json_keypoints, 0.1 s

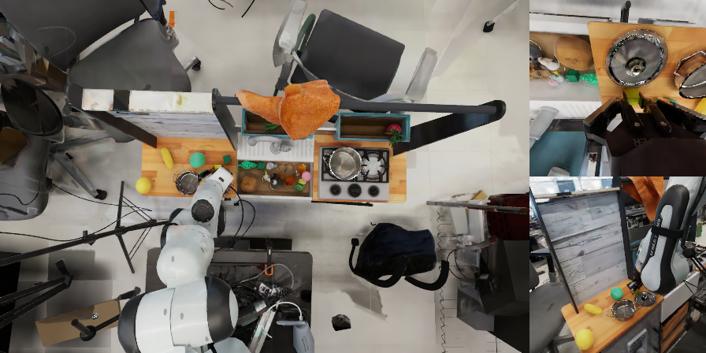R 638 131 20, 43 5 -90, -12 99 0, 30. Camera 567 -58 1123, 5 -1 -100, 9 -100 1
{"arm": {"points": [586.1, 123.9, 127.6, 641.1, 105.8, 19.6, 635.3, 155.2, 19.8]}}

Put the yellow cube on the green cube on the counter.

{"arm": {"points": [584.3, 118.9, 166.2, 637.7, 116.4, 58.3, 635.0, 136.4, 58.4]}}
